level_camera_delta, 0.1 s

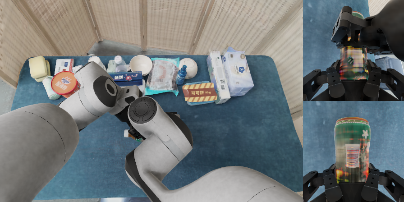R 43 712 125, 17 99 0, -2 0 -100, 49. L -8 694 132, 57 67 -46, 1 -58 -82, 52. Camera 841, 2 94 35, 100 -2 0

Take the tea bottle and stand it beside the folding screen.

R499499500500500500491 L502498499500500499533
